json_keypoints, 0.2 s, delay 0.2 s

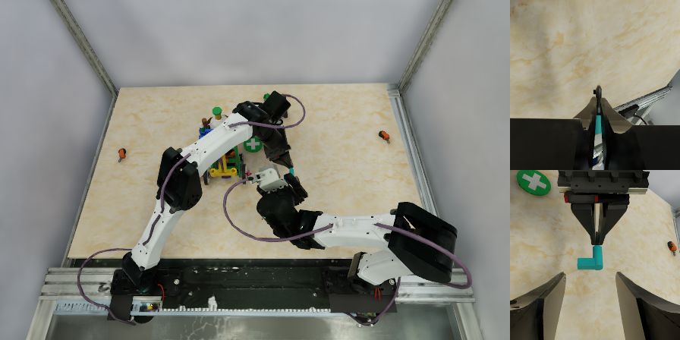R 260 -106 134, 97 0 -26, 13 -87 49, 54. L 339 -118 107, 4 -48 -88, 13 -87 48, 5. Camera -158 -46 946, 49 4 -87, 1 -100 -4
{"right": {"points": [144.0, -105.8, 165.2, 255.3, -74.0, 116.3, 264.7, -138.1, 152.3]}, "left": {"points": [333.8, -60.7, 212.2, 340.3, -129.3, 113.2, 336.9, -107.3, 101.0]}}

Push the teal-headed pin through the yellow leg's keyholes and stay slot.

{"right": {"points": [154.4, -107.9, 155.9, 265.4, -75.4, 106.7, 275.1, -140.0, 142.3]}, "left": {"points": [333.8, -60.7, 212.2, 339.9, -127.0, 111.9, 337.3, -109.6, 102.2]}}
